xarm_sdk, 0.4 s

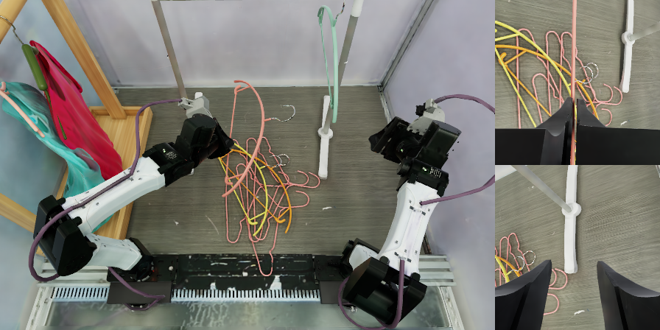R 291 -377 258, 89 2 -46, -16 -93 -34, 49. L 313 43 232, 78 -35 -51, -5 -86 51, 4. Camera -169 -21 941, 49 1 -87, 0 -100 -1
right.set_servo_cartesian([291.3, -377.1, 257.8, -143.6, -54.7, -40.7])
right.set_gripper_position(480)
left.set_servo_cartesian([312.9, 42.7, 232.1, 135.5, -43.9, 31.0])
left.set_gripper_position(38)

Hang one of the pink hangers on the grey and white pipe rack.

right.set_gripper_position(490)
left.set_servo_cartesian([328.0, 59.8, 279.8, 111.3, -29.5, 43.9])
left.set_gripper_position(0)
